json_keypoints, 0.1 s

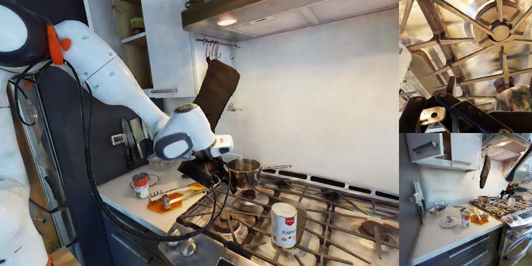R 539 -217 186, 41 -10 -91, 26 97 1, 88. Camera -4 -560 562, 75 61 -25, 61 -78 -8
{"arm": {"points": [490.8, -205.0, 295.3, 525.5, -268.8, 185.6, 553.4, -164.7, 186.9]}}

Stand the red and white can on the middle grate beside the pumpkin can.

{"arm": {"points": [480.6, -156.0, 292.9, 518.3, -219.5, 184.1, 541.9, -114.4, 184.3]}}
